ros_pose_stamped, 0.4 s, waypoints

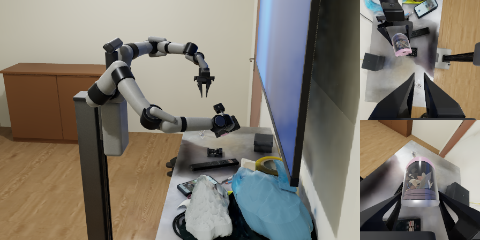R 516 4 147, -15 81 -57, 89 36 28, 76. L 416 118 286, 3 -44 -90, -99 -10 1, 19. Camera 467 -1758 836, -9 94 -34, 100 9 0
right_pose: {position: {x: 0.5158, y: 0.0040, z: 0.1470}, orientation: {x: -0.440, y: -0.770, z: -0.353, w: 0.297}}
right_gripper: {position: 0.0765}
left_pose: {position: {x: 0.4156, y: 0.1176, z: 0.2858}, orientation: {x: 0.723, y: -0.653, z: 0.164, w: 0.156}}
left_gripper: {position: 0.0190}

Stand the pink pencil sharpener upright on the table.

right_pose: {position: {x: 0.5559, y: -0.0089, z: 0.1364}, orientation: {x: -0.433, y: -0.859, z: -0.237, w: 0.133}}
right_gripper: {position: 0.0349}
left_pose: {position: {x: 0.4174, y: 0.1291, z: 0.2887}, orientation: {x: 0.722, y: -0.653, z: 0.168, w: 0.156}}
left_gripper: {position: 0.0193}
